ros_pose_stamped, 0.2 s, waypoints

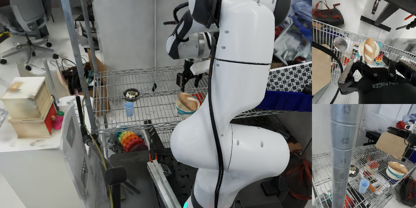R 590 -62 159, -1 0 -100, -38 92 0, 77. Camera -336 197 858, 76 -8 -64, -10 -99 0
pose: {position: {x: 0.5902, y: -0.0623, z: 0.1590}, orientation: {x: 0.196, y: -0.981, z: -0.002, w: 0.002}}
gripper: {position: 0.0766}

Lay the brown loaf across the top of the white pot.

finished: true
